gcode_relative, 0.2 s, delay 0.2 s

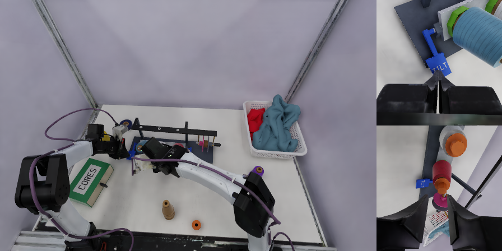R 326 31 157, 57 21 -80, 77 21 60, 35. L 387 265 45, 48 -52 -71, -47 -83 29, 0. Camera -73 -54 849, 63 3 -77, 5 -100 0

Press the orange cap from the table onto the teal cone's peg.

T1 G91 G1 X-22.8 Y-0.4 Z12.7 A0.3 B0.9 C1.7 S35.5
